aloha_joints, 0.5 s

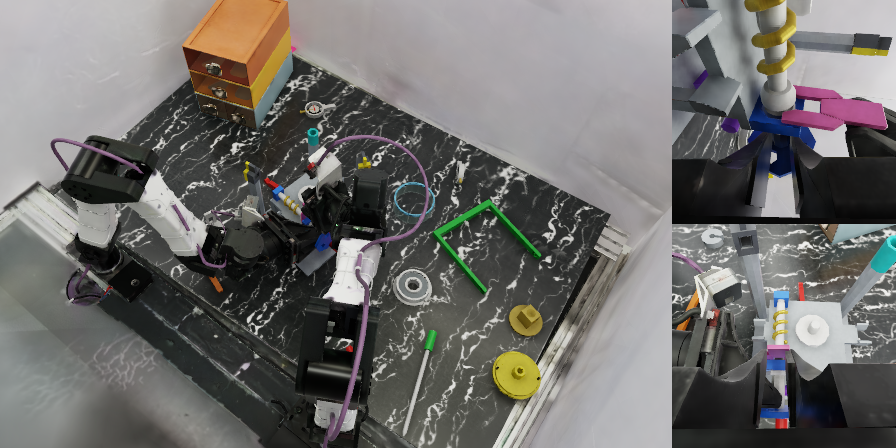R joints 28 88 56 -1 -50 -27, 298 -17 181, 13 92 -36, 99 -14 2, 19. L joints -65 108 38 52 -53 -105, 287 -46 114, 97 -18 -18, 18 -2 98, 17. Camera -167 -423 1105, 42 31 -85, 60 -80 1
[-1.133, 1.891, 0.669, 0.909, -0.934, -1.832, 0.19, 0.488, 1.529, 0.974, -0.018, -0.865, -0.467, 0.21]

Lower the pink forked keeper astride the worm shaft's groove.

[-1.133, 1.891, 0.669, 0.910, -0.934, -1.831, 0.00, 0.488, 1.540, 0.960, -0.004, -0.857, -0.463, 0.00]
